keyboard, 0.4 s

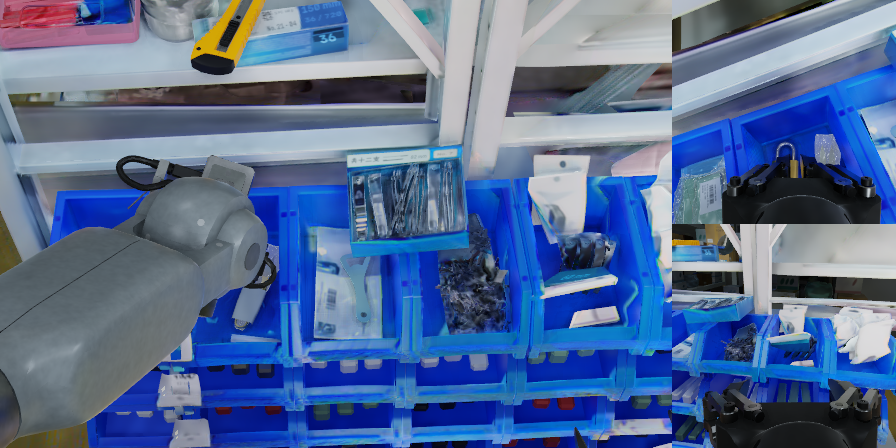R 264 884 405, -16 27 95, 98 -3 17, 89. L -115 914 619, -3 82 57, 96 19 -22, 13. Camera 968, 0 81 58, 100 0 0

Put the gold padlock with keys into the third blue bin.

L> a1 f18 w12 j1 x1
